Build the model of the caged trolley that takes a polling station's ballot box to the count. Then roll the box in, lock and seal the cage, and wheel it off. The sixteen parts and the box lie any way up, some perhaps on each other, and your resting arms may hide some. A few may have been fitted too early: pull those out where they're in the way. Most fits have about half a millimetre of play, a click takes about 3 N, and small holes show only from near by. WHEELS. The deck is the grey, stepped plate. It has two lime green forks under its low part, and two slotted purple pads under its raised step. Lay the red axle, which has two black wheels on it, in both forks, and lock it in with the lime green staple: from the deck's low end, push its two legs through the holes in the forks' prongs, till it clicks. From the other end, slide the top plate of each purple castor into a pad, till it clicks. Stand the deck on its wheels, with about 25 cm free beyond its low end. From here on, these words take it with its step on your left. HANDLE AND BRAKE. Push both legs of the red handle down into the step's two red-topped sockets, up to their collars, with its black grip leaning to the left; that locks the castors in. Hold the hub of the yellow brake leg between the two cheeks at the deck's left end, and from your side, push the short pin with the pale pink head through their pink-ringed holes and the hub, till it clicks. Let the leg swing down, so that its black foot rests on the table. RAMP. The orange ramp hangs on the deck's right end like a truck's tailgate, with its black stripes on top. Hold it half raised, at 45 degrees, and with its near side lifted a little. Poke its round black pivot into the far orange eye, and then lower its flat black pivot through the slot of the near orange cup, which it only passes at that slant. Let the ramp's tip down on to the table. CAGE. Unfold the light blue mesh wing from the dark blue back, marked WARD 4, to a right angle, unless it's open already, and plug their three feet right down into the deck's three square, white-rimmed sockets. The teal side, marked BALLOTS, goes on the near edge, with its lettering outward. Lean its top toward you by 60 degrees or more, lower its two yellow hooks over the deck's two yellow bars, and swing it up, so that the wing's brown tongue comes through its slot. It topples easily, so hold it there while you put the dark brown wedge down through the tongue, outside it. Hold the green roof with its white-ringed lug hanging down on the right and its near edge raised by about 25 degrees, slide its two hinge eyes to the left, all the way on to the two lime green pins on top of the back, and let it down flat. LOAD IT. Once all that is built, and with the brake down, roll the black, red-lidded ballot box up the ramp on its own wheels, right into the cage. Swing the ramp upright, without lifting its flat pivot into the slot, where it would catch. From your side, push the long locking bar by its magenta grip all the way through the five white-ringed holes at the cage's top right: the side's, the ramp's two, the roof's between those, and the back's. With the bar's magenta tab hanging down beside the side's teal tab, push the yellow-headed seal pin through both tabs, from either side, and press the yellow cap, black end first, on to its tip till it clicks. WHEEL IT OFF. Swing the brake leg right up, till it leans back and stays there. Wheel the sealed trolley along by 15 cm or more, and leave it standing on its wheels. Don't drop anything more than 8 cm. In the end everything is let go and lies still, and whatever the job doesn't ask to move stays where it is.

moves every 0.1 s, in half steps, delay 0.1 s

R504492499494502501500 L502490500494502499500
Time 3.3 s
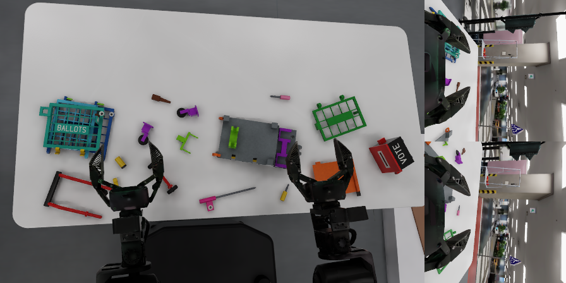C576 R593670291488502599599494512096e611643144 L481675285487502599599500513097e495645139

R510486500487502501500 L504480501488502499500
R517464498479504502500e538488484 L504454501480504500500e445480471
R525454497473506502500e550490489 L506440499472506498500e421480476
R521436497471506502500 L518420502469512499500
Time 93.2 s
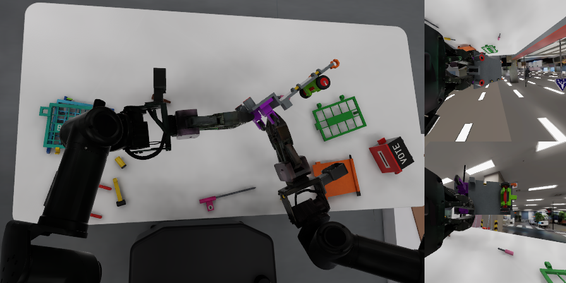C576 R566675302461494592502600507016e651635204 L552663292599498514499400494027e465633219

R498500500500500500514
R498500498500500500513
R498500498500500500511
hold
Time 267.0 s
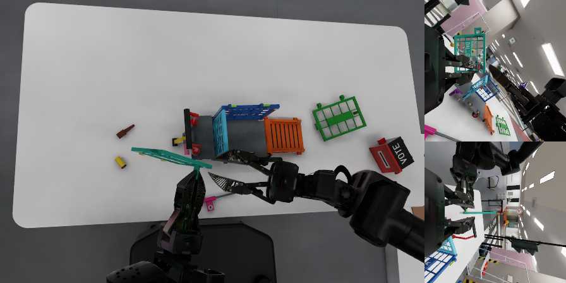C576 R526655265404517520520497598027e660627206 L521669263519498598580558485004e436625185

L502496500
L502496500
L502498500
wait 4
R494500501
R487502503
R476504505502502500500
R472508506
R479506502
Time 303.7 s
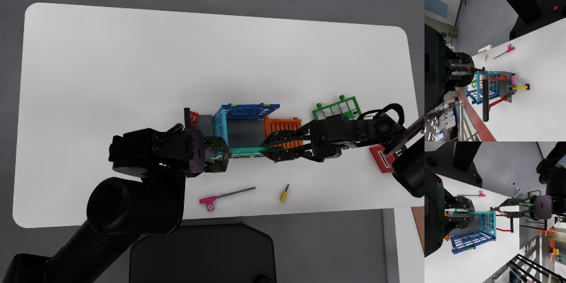C576 R559673277428569493492502600008e662615219 L539667271570571506492500600015e457641197

R501504496 L500510498
R501504496 L500512500
R503504497 L500510500
R503504497 L500504498
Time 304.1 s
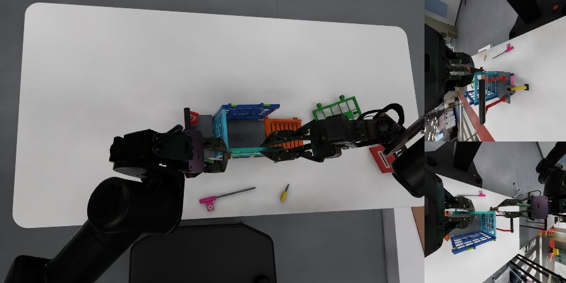C576 R559673277428569493492502600008e662615219 L539669271570571506492500600015e458641196

R501504496
R501504496
R503504497
R502504498
R500504498
R501504496
R503504497
R500504498
R500504498
R502504498
R502504498
R500504498
R500504498 L500500500500500500514
R502504498 L500500500500500500511
R502504498 L500500500500500500510
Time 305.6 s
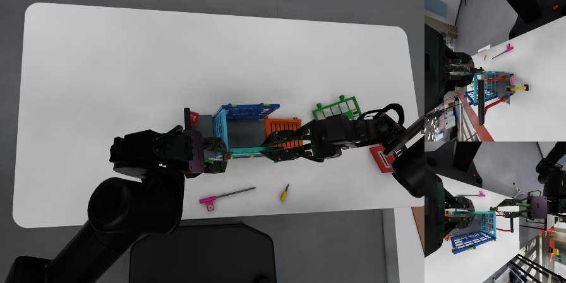C576 R559673277428569493492502600008e662615219 L539669271570571505492501600022e458641196

R500504498
R500504498
R502504498
R502504498
R500504498 L500490500
R500504498 L502482498
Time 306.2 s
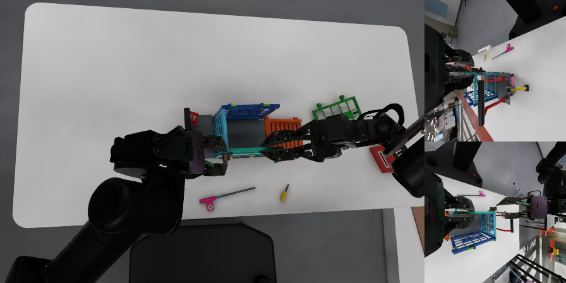C576 R559673277428569493492502600008e662615219 L539669271570571505492501600025e458641196

R502504498 L502476498
R502504498 L502474498
R501504496 L500484500502502500475
R500504498 L500492502502502500475
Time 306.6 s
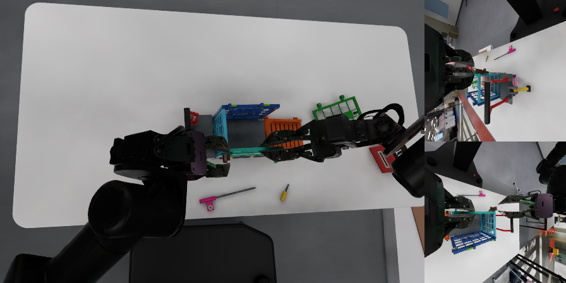C576 R559673277428569493492502600008e662615219 L540665270570571505492500600018e457641197

R502504498 L500498502500500500483
R503504497
R500504498
R500504498
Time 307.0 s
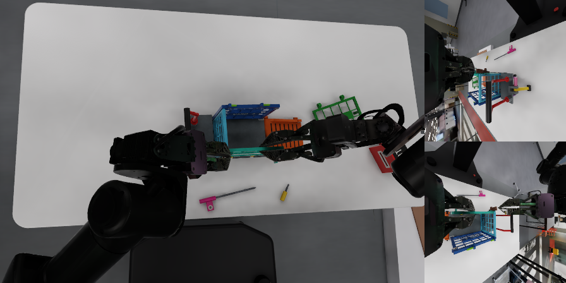C576 R559673277428569493492502600008e662615219 L540665270570571505492500600000e457640197

R502504498
R502504498 L500502500
R501504496 L500504500
R501504496 L500508498
R502504498 L500512498
R502504498 L500516498
R502504498 L500516500
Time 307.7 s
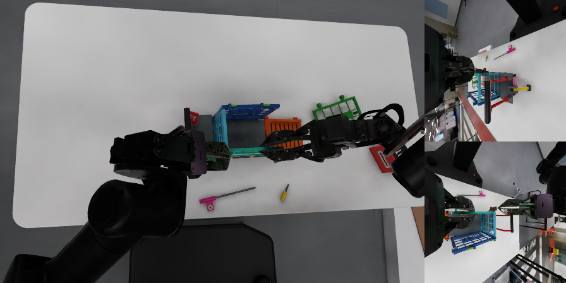C576 R559673277428569493492502600008e662615219 L540666270570571506492500600000e457641197

R502504498 L500512498
R500504498 L498510498
R500504498 L494498499
R502504498 L490486498
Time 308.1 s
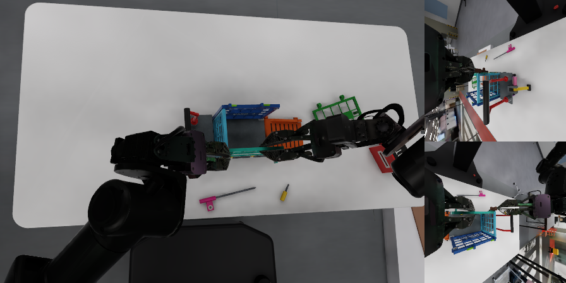C576 R559673277428569493492502600008e662615219 L540667270571571505492500600000e457640197

R502504498 L486466497
R501504496 L481448502
R501504496 L483452504
R502504498 L487462505
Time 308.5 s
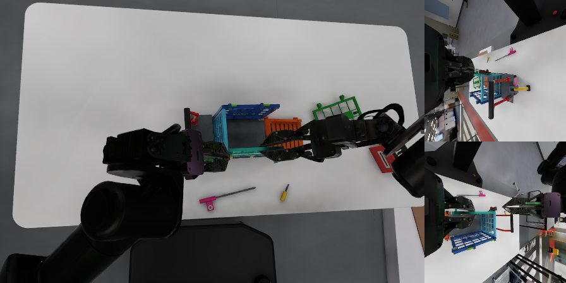C576 R559673277428569493492502600008e662615219 L537660269570571505492501600000e456639198

R502504498 L493480503
R503504497 L495492503
R503504497
R502504498
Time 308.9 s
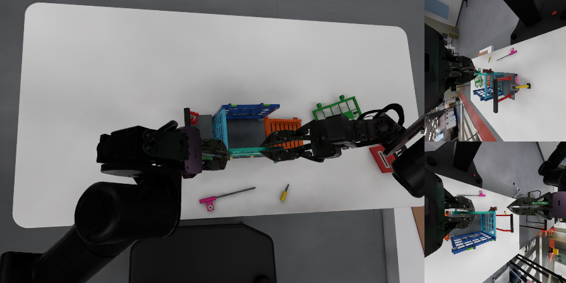C576 R559673277428569493492502600008e662615219 L536656270570571505492500600000e455638200

R502504498
R503504497
R503504497
R502504498
R502504498
R503504497
R503504497
R502504498
R502504498
R503504497498502500516
R503504497498502500516
R500502498498500500514
R495490503502498500506
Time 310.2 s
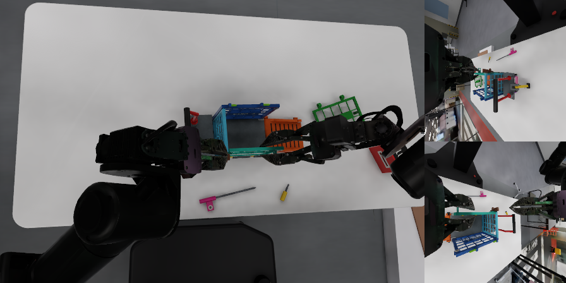C576 R560675276429570492492504600022e662615219 L536657270570571505492500600000e455638200

R495490505
R496494501
R498496502
R498496500
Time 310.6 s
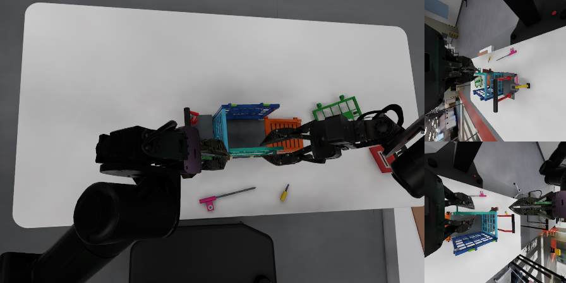C576 R560674276429570492492503600023e663614219 L536657270570571505492500600000e455638200

R506490501
R514484503
R531474507500504500500
R541464509
R556464517501514496500
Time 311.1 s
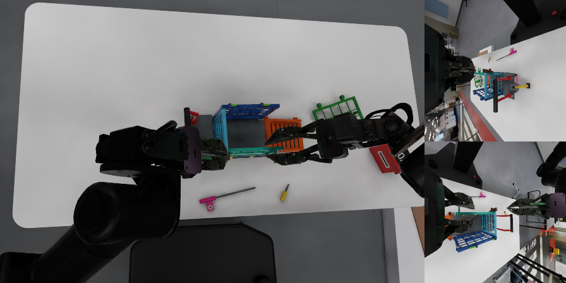C576 R564669277428569493493503600023e665612217 L536657270570571505492500600000e455638200

R560466524499522494500
R565474529500528492500
R567480531500532490500
R551490522500524492500
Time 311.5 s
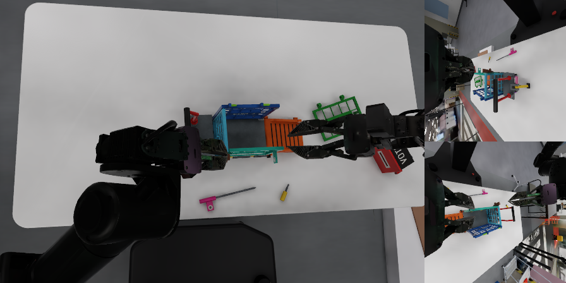C576 R574663282431572504509504600023e670606214 L536657270570571505492500600000e455638200

R551492522499522494500
R562496526497526493500
R563496528500524492500
R561500528500524492500
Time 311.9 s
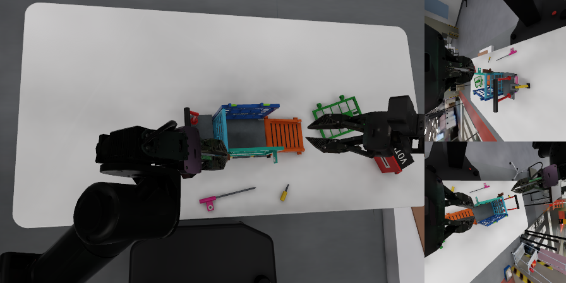C576 R586661288437576516528503596023e674601210 L536657270570571505492500600000e455638200

R567502529500526492500
R569504530500526492500
R571508532497526493500
R573514533497526493500
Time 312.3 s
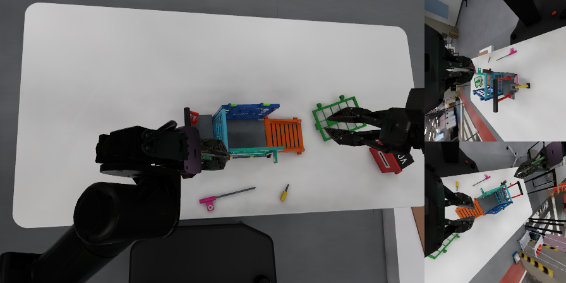C576 R597661293443578525542502591023e676599207 L536657270570571505492500600000e455638200

R575514533500526492500
R571518530500524492500
R571522530497524493500e500510492
R572526528497526493500e497514493
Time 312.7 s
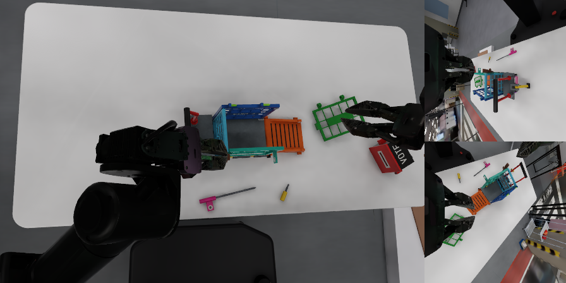C576 R610664299452581534557500582023e677598206 L536657270570571505492500600000e455638200

R565530529499526494500
R564534527497524493500
R562536524497524495500
R560540526499524496500
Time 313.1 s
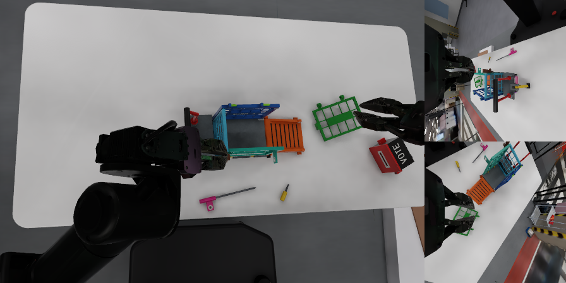C576 R623670305462583541570497571023e676600205 L536657270570571505492500600000e455638200

R560546524497524493500
R557548521497524493500
R552550522497524495500
R549556519497522495500
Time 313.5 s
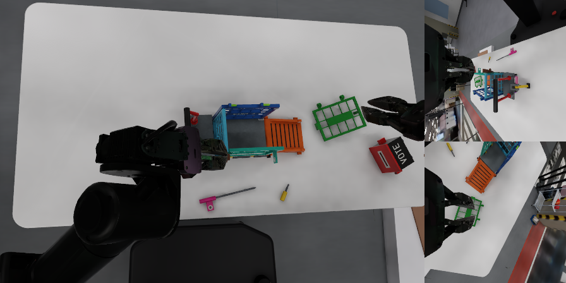C576 R635678311473584546581495558023e674604206 L536657270570571505492500600000e455638200

R547558517497522493500
R529538507499514496500
R522536503498510498500
R525536508498512498500
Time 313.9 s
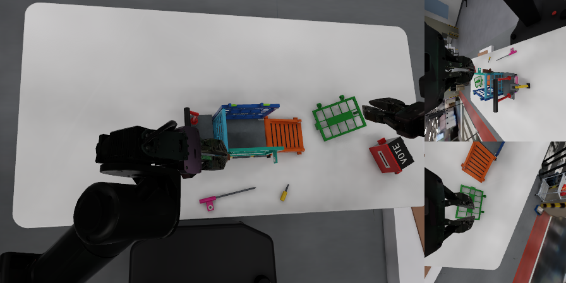C576 R642687315481585549588492547023e671610208 L536657270570571505492500600000e455638200

R523540505498514498500
R520536502498510498500
R516528502498508498500
R512518501498506498500
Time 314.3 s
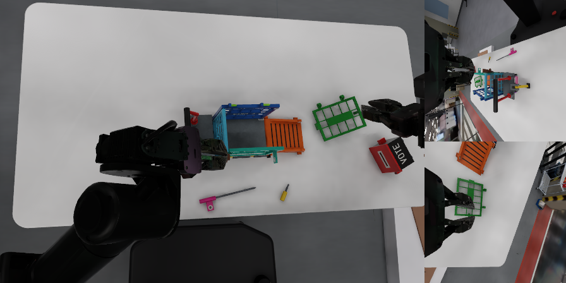C576 R646692316486586550591491541023e669613209 L536657270570571505492500600000e455638200

R508516500
R512516501498504498500
R510518502498506500500e489516502
R508516502500506500500
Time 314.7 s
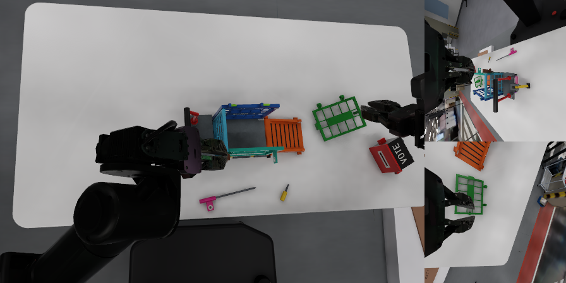C576 R648695317489586550592490538023e668614209 L536657270570571505492500600000e455638200

R508516500500506500500
R511514498
R506508499
R504506499
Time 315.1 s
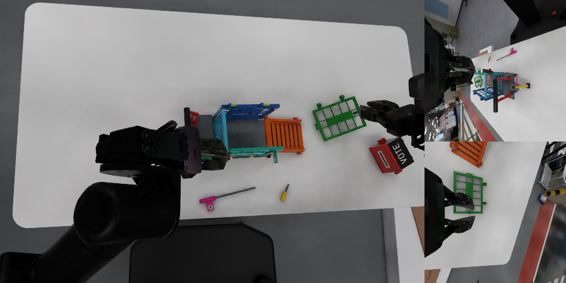C576 R649697317490586550593490536023e667616209 L536657270570571505492500600000e455638200

R500504498
R501504496
R501504496
R503504497
R502502498
hold
R500506500
R499512504
R495522511
